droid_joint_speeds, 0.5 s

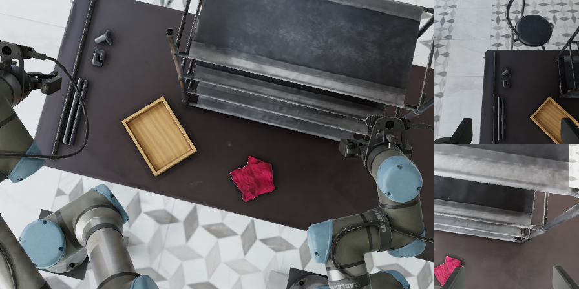R joints -65 -59 -119 -72 83 16, 398 -348 537, 40 3 -92, 14 -99 3, 87. L joints -45 -53 -111 -85 72 41, 371 410 617, 48 1 -88, 0 -100 -1, 88. Camera 91 -62 1993, 15 3 -99, 23 -97 0

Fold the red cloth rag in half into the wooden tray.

[0.62, -0.30, -0.56, 0.43, -0.03, 0.11, 0.00, 0.00, 0.00, 0.00, 0.00, 0.00, 0.00, 0.00]
